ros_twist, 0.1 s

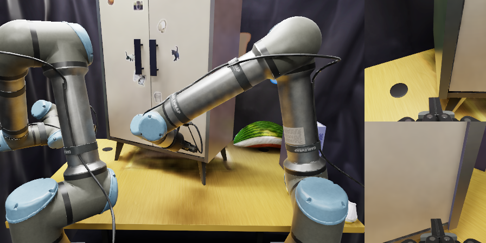R 411 -67 178, 59 -64 -50, -74 -68 0, 0. L 634 407 189, 77 -40 -50, -46 -89 0, 1. Camera -558 -3 582, 96 -1 -28, -1 -100 1

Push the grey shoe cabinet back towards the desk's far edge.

right_twist: {linear: {x: 0.024, y: -0.008, z: -0.005}, angular: {x: 0.00, y: 0.00, z: 0.00}}
right_gripper: {position: 0.000}
left_twist: {linear: {x: 0.000, y: 0.000, z: 0.000}, angular: {x: 0.00, y: 0.00, z: 0.00}}
left_gripper: {position: 0.000}
